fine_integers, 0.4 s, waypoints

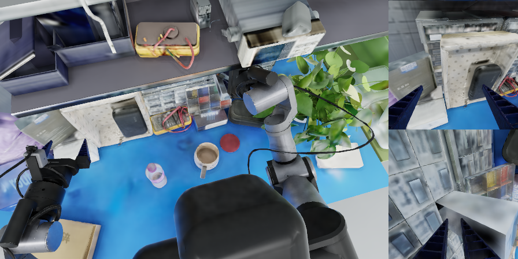R 577 -223 262, 74 5 -67, -67 21 -71, 23. L 438 331 316, 93 -23 -27, -23 -97 3, 103. Camera 88 27 1021, 38 -10 -92, -26 -97 0
57701,-22307,26211,-15223,18485,-6147,2303,43837,33150,31595,23690,-2500,17873,10340

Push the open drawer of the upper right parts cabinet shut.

56463,-22392,27743,-13905,18465,-5730,2299,43837,33150,31595,23690,-2500,17873,10340
